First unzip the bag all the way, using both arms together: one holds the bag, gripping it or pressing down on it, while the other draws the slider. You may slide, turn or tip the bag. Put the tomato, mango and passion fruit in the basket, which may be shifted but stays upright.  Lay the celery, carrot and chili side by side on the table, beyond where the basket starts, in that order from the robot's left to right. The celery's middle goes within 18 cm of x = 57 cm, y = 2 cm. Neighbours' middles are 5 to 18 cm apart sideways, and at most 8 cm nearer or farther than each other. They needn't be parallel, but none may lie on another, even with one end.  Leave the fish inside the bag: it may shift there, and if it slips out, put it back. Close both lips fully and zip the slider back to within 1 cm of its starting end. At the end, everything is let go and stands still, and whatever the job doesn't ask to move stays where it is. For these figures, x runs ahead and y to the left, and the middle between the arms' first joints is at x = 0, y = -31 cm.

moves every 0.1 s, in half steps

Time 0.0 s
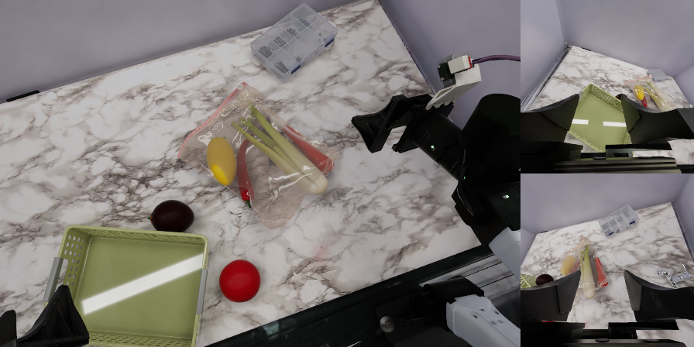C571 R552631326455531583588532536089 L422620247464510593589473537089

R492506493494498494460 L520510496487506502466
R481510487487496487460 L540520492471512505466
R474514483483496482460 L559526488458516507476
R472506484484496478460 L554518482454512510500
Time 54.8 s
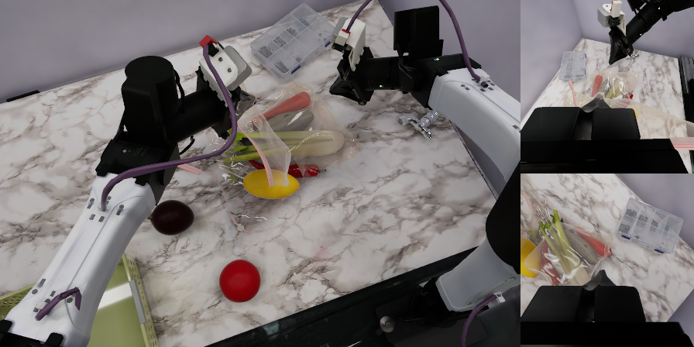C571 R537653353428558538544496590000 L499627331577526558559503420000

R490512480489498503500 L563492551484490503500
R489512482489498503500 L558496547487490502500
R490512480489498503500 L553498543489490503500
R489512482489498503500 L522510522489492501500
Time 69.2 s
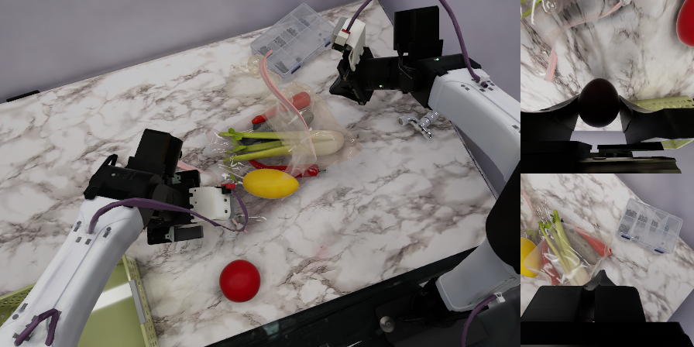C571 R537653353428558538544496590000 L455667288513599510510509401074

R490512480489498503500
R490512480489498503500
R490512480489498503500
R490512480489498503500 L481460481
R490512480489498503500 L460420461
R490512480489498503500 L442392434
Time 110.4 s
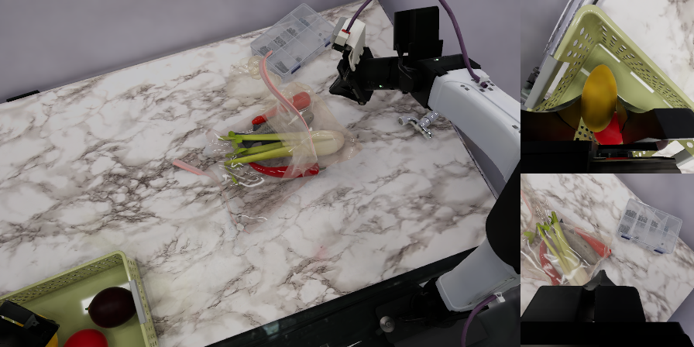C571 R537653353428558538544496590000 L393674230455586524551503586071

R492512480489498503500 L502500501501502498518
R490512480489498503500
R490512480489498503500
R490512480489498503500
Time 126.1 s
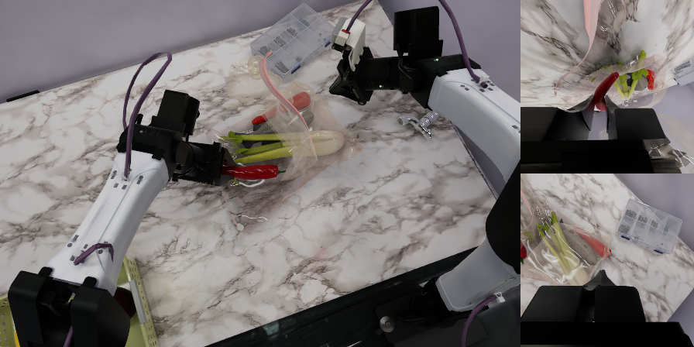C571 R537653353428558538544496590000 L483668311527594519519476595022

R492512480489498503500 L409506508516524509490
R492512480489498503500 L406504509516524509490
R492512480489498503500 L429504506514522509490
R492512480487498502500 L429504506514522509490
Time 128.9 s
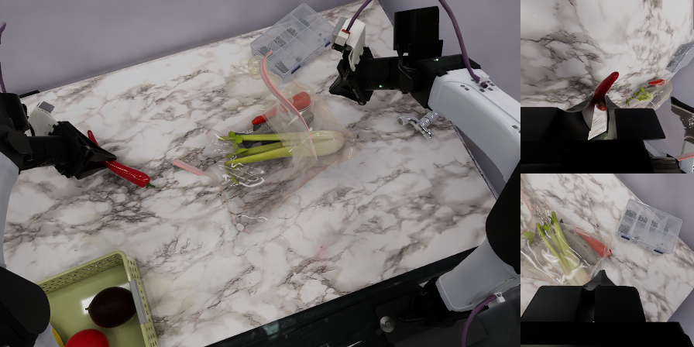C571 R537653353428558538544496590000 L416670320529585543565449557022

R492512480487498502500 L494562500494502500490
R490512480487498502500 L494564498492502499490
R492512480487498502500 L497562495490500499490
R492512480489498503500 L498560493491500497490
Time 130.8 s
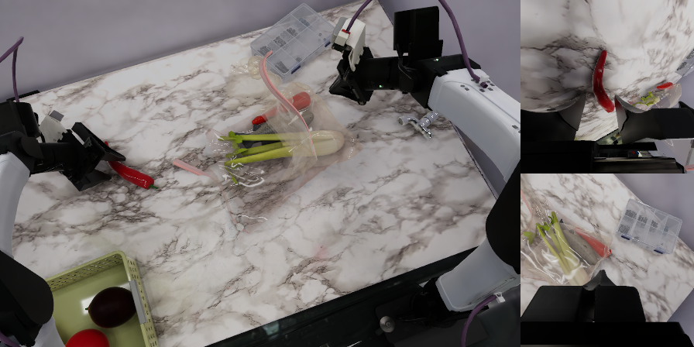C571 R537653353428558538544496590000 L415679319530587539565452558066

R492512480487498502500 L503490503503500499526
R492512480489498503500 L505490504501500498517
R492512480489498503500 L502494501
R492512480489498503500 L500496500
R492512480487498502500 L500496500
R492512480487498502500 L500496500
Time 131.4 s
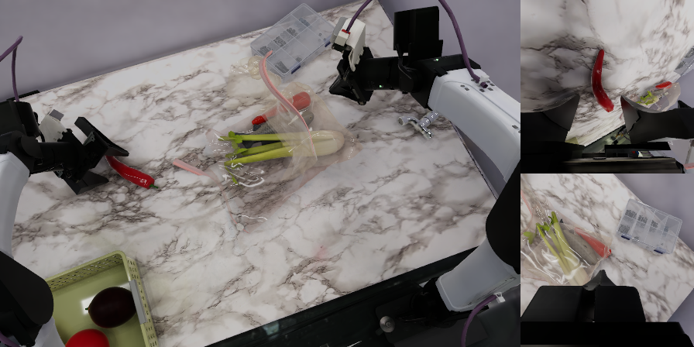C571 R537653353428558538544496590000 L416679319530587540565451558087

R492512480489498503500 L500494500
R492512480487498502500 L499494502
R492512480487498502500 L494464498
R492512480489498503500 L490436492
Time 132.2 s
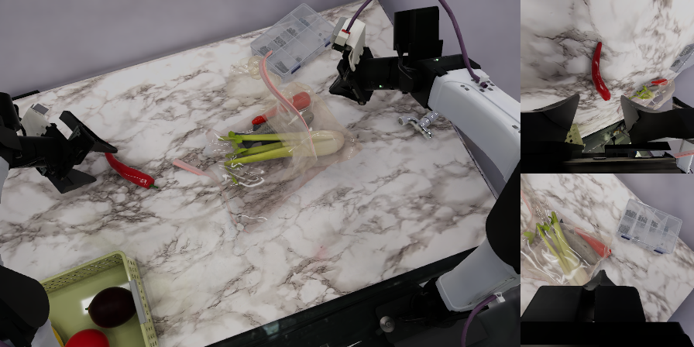C571 R537653353428558538544496590000 L413668317529588538566453558087

R492512480487498502500 L552452496533538509500
R492512480487498502500 L563470506539546511500
R492512480487498502500 L572482518540550511500
R492510480489498503500 L573484522544552513500
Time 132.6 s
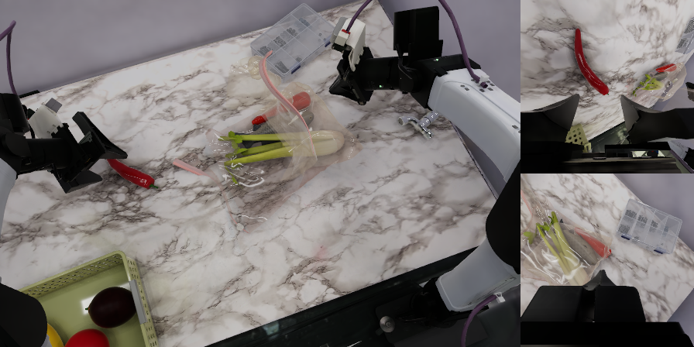C571 R537653353428558538544496590000 L421666315532585542577451540087

R492512480489498503500 L568476523547552511500
R492512480487498502500 L564470523549552512500
R492512480487498502500 L564466523551552513500
R492512480487498502500 L566470522551552513500
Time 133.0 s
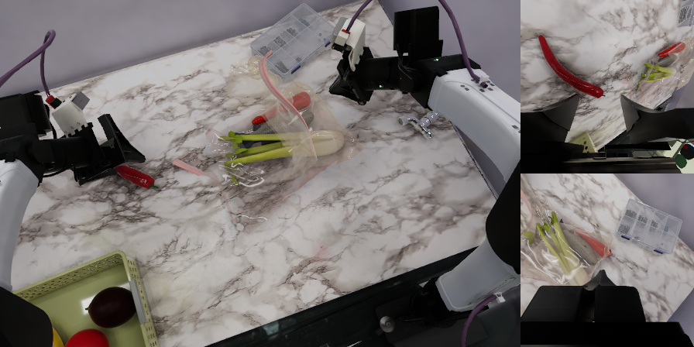C571 R537653353428558538544496590000 L430666316537580547587452514087

R492512480489498503500 L569472521549552510500
R492512480487498502500 L569472521549552510500
R492510480489498503500 L567472520549552510500
R492512480487498502500 L568472516549552510500
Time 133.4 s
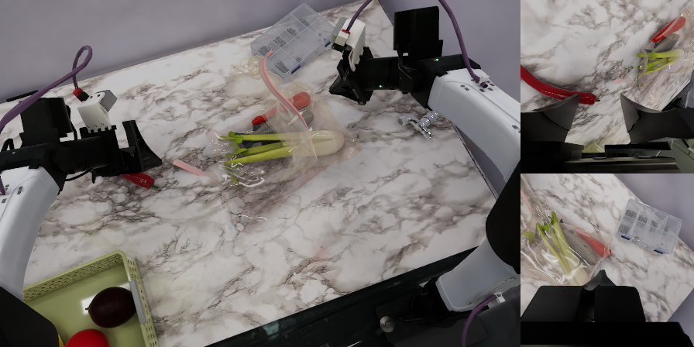C571 R537653353428558538544496590000 L438666317543575550590457488087

R490512480487498502500 L568470516549554510500
R490512480487498502500 L571470515549554510500
R492512480487498502500 L571470515549554510500
R492512480487498502500 L572472511547554509500
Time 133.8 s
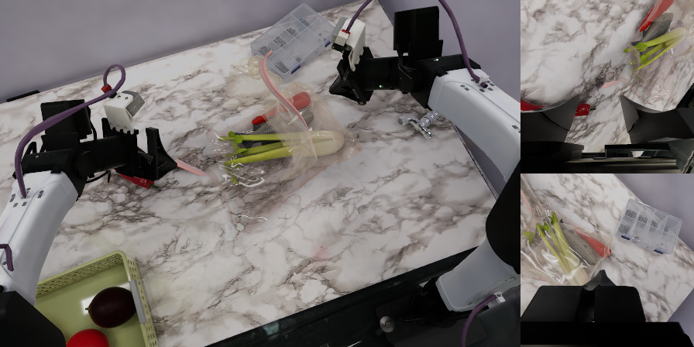C571 R537653353428558538544496590000 L447666319550570551586467461087

R492512480489498503500 L570470511547554509500
R492512480487498502500 L571470509547554509500
R492512480487498502500 L571472507547552509500
R492510480489498503500 L571472507547554509500
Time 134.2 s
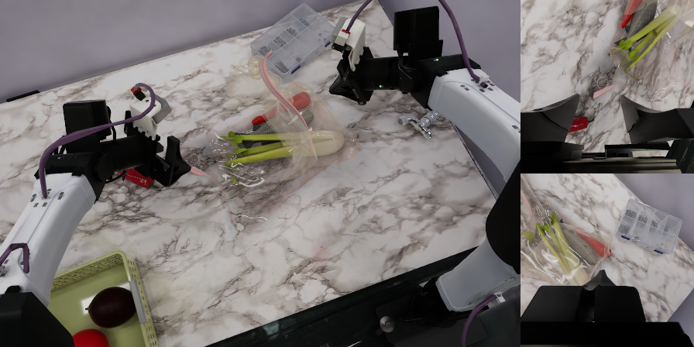C571 R537653353428558538544496590000 L455667320557565550576480439087

R492512480487498502500 L572472505547554509500
R492512480487498502500 L572472505547554509500
R492512480487498502500 L571476502546554507500
R492512480489498503500 L571478501546554509500
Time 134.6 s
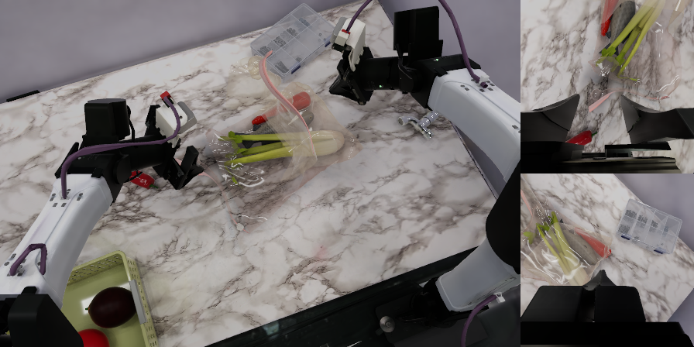C571 R537653353428558538544496590000 L464665321564561547561497421087

R492512480487498502500 L555480499535542503500
R492510480489498503500 L551484500533538502500
R492512480487498502500 L547488499529536501500
R492510480489498503500 L547490499529536501500
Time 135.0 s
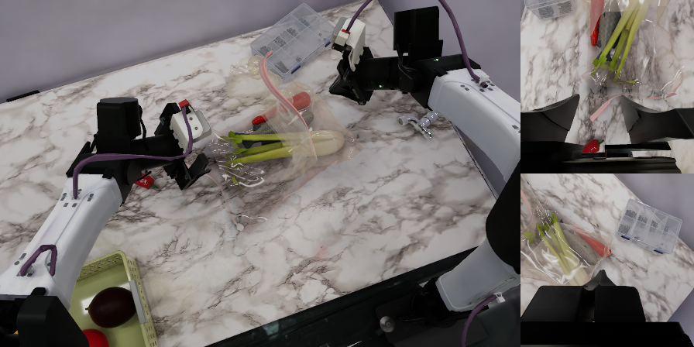C571 R537653353428558538544496590000 L469664322568559544548510413087

R492512480487498502500 L543492497523530499500
R492512480489498503500 L541494497520528498500
R492512480487498502500 L536496499518524497500
R490512480487498502500 L536496499517524499500
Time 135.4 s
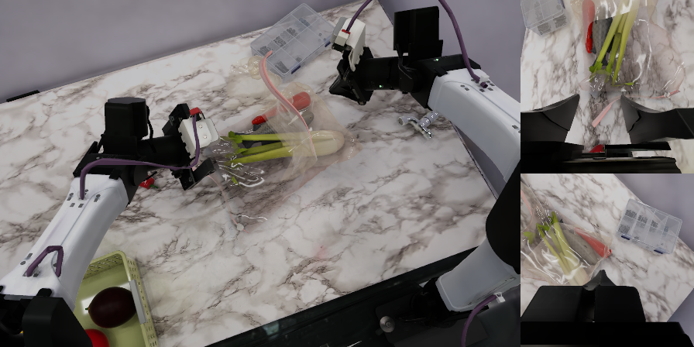C571 R537653353428558538544496590000 L472664322570558542539517410087

R492512480487498502500 L540498501517526499500
R492510480489498503500 L540498501517526499500
R492512480487498502500 L538498500516524497500
R492512480487498502500 L530502499510518495500
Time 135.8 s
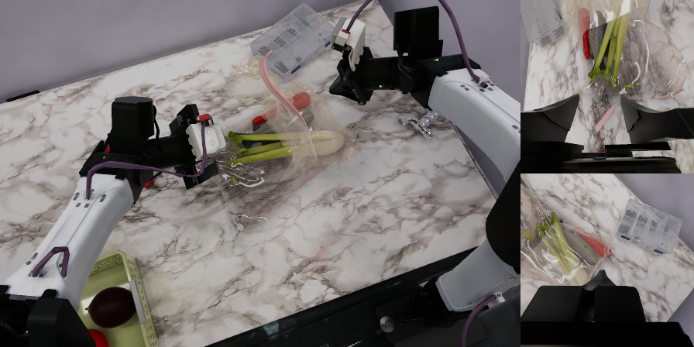C571 R537653353428558538544496590000 L475663322572557540532524408087

R492512480489498503500 L526504498506514494500
R492510480489498503500 L522504499504512493500
R492512480487498502500 L522504499503512492500
R492512480487498502500 L522504499503510492500
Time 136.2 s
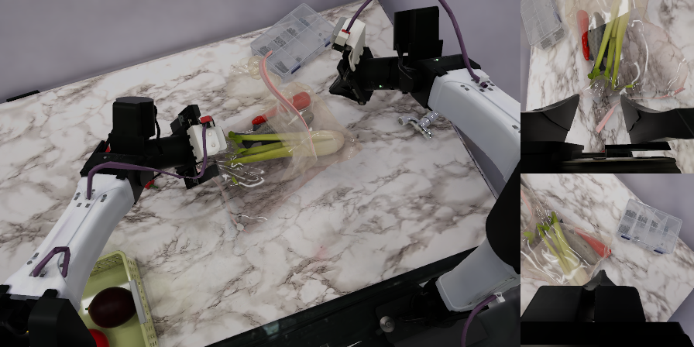C571 R537653353428558538544496590000 L475663322572557540530525408087

R492512480487498502500 L522504499503510492500
R492510480489498503500 L518502497502508494500
R492512480487498502500 L513498500504506495500
R490512480487498502500 L508498503
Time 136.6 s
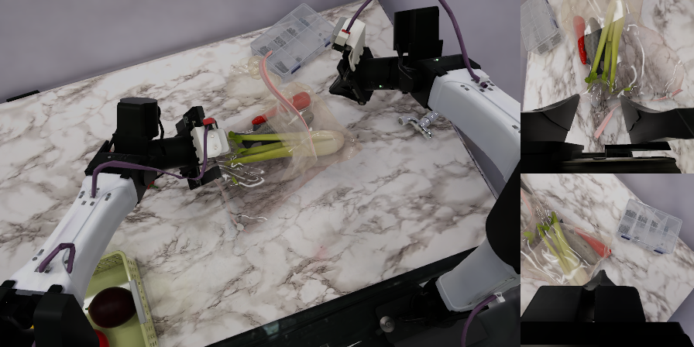C571 R537653353428558538544496590000 L478664321575555537528525407087

R492512480487498502500
R492512480489498503500
R492512480487498502500 L498504499
R492512480487498502500 L497506497
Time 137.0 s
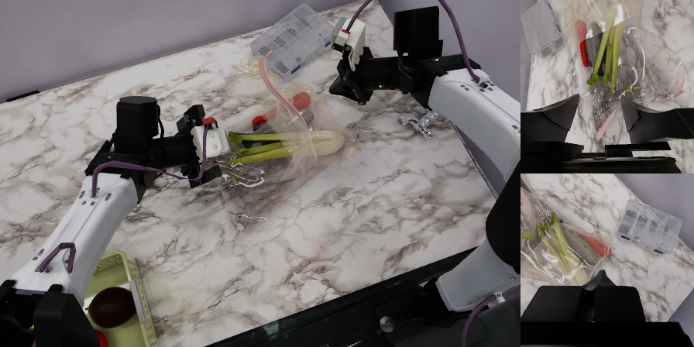C571 R537653353428558538544496590000 L478663322576553537527526407087

R492512480487498502500 L497506497
R492512480487498502500 L497506497
R492512480489498503500 L497506497
R492512480487498502500 L497506497
R490512480487498502500 L497506497
R492512480487498502500 L516526508494504500500
R492510480489498501500 L534546518492506499500
R492512480487498502500 L553556526492508499500
R492512480487498502500 L559546526494508498500
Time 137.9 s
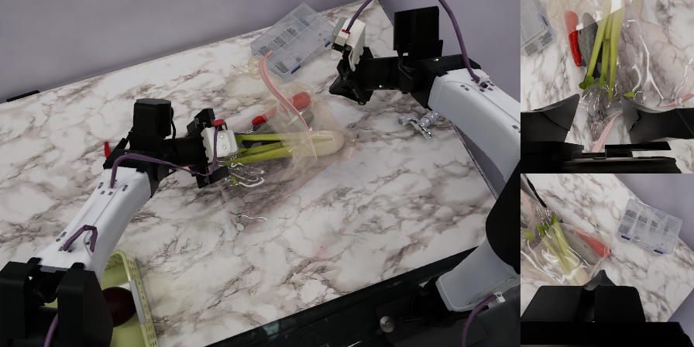C571 R537653353428558538544496590000 L483672324577555532524521405087

R492512480487498502500 L545514523
R492512480487498502500 L535494527
R492512480487498502500 L530486529506498496500
R492512480487498502500 L530492529505498497500
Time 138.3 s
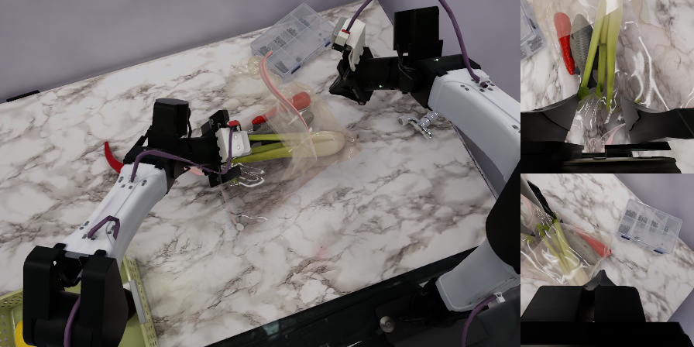C571 R537653353428558538544496590000 L488676325578555530522521405087

R492512480487498502500 L526494523
R492512480487498502500 L522494522
R492512480487498502500 L518490523504494499500
R492512480487498502500 L516494522504494499500
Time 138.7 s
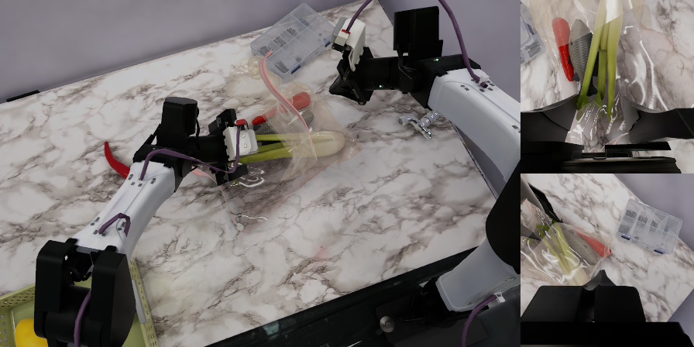C571 R537653353428558538544496590000 L492677326579554529521521404087

R492512480489498501500 L516498522502494501500
R492512480487498500500 L516500522
R492512480487498500500 L516504522
R492512480487498502500 L511504516
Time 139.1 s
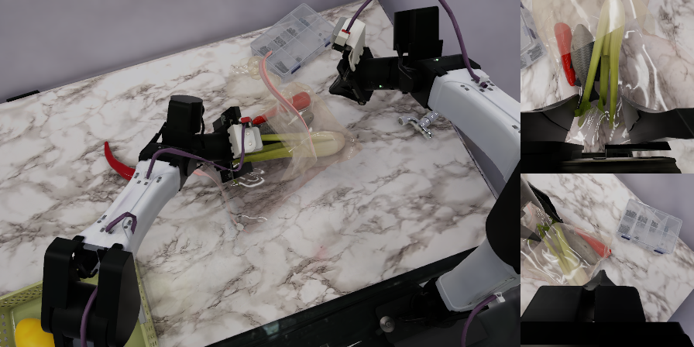C571 R537653353428558538544496590000 L494677328580553530521521405087

R492512480487498502500 L506504513501494503500
R492512480487498502500 L503504511501494503500
R492510480489498501500 L501504511501494504500
R492512480489498501500 L499504508499494504500
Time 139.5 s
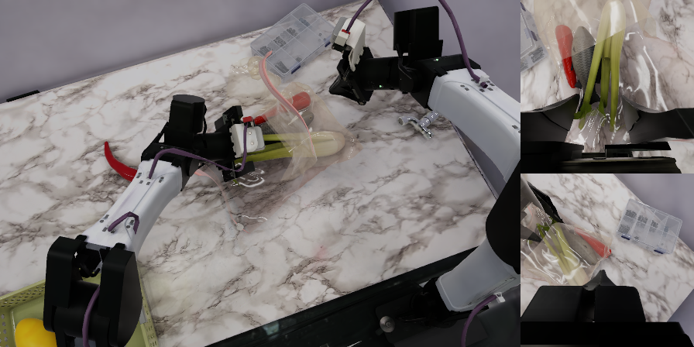C571 R537653353428558538544496590000 L495677329580553530521522405087

R492512480487498502500 L499504508499494504500
R492512480487498502500 L499504508
R492512480487498502500 L499502508
R492512480487498500500 L498504506
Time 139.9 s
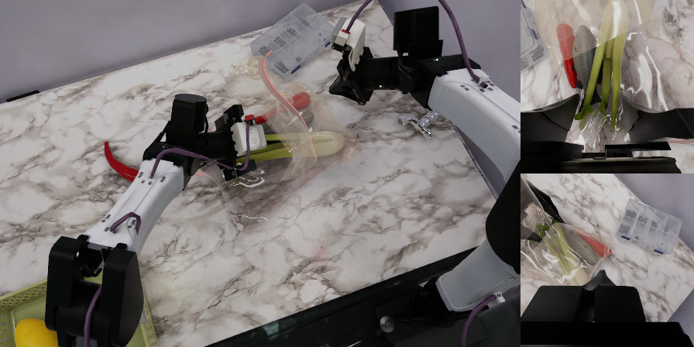C571 R537653353428558538544496590000 L495677329579553531523522405087

R492512480487498500500 L497504503
R492512480487498500500 L496504501
R492512480487498502500 L496502501
R492512480487498502500 L496502501
R492512480487498502500 L496502501
R492512480489498501500 L496504501
R492512480487498500500 L496502501
R492512480487498500500 L496502499
R492512480487498502500
R492512480487498502500
R492512480487498502500 L499502497500500500460
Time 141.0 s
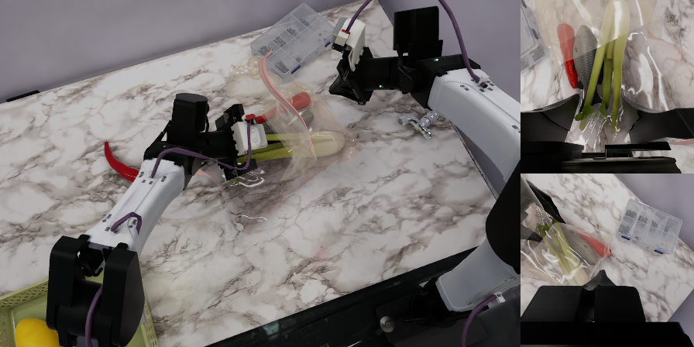C571 R537653353428558538544496590000 L495677330578554532523522405082

R492512480487498500500 L499502497500500500460
R492512480487498500500 L501502498500502500460
R492512480487498500500 L501498496500502500460
R492512480487498502500 L501498496500502500460
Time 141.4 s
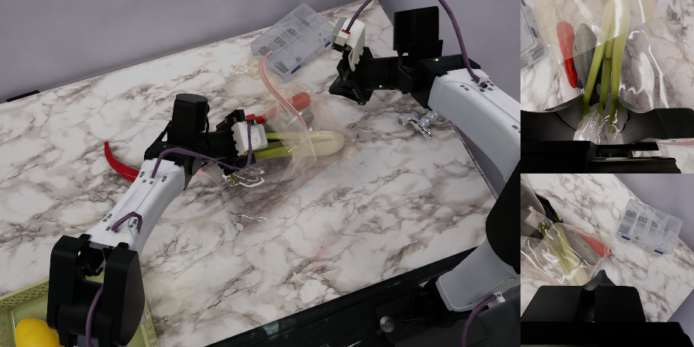C571 R537653353428558538544496590000 L495678330578554532523522405065

R492512480487498502500 L501498496500502500460
R492512480487498502500
R492512480487498500500
R492512480487498500500 L493486496498502506490
R492512480487498502500 L487476494498500512490
R492512480487498502500 L478464491497498516490
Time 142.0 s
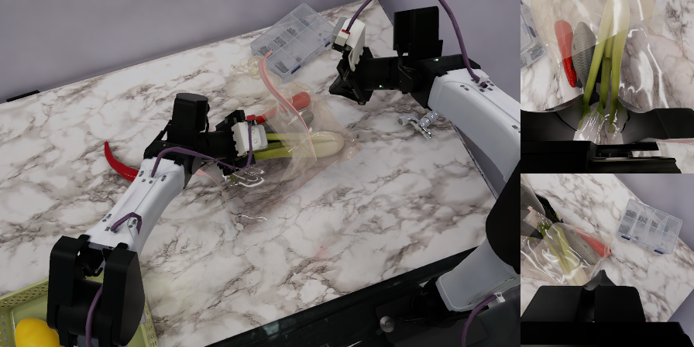C571 R537653353428558538544496590000 L495678329577556531522522405064

R492510480487498502500 L472454489498496518490
R492512480487498502500 L462444487498492518490
R492512480487498502500 L459432484500490519490
R492512480487498500500 L466432489504492514490
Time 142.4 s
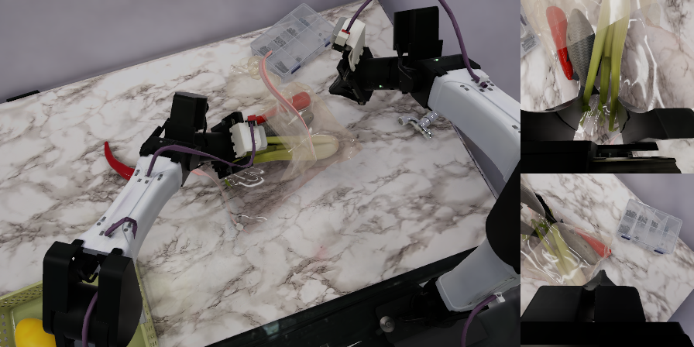C571 R537653353428558538544496590000 L491677326571564529522519404064

R492512480487498500500 L475436498508494509490
R492512480487498502500 L484446505509496505490
R492512480487498502500 L489452507508498501490
R492512480487498502500 L491450508509498499490
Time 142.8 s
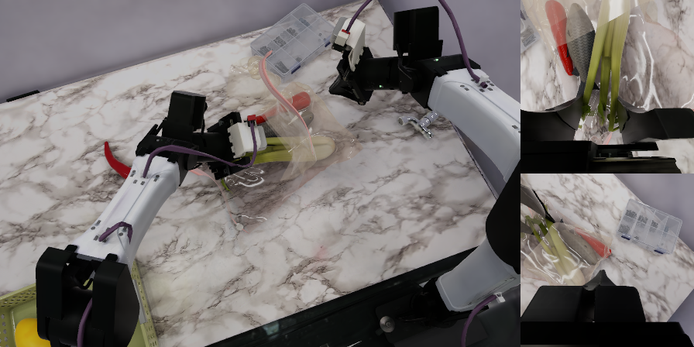C571 R537653353428558538544496590000 L490675325569566529522519404064

R492512480489498501500 L491450508511498499490
R492512480487498502500 L492450510511498499490
R492512480487498502500 L496456511509500497490
R492512480487498502500 L502470507508500496490
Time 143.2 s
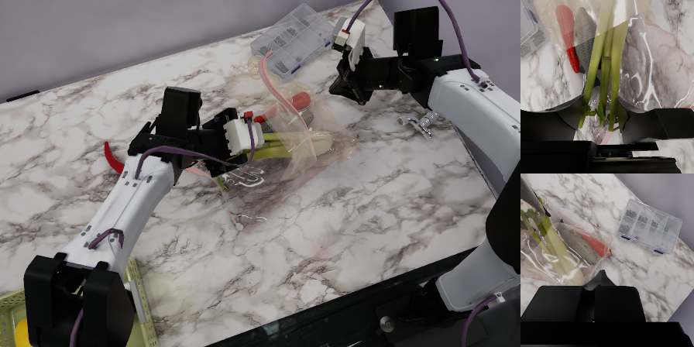C571 R537653353428558538544496590000 L488670326568566532523522405064

R492512480487498502500 L506486506
R492512480487498502500 L509494505
R492512480489498501500 L509496503
R492510480489498503500 L509496503
R492512480487498502500 L509496503
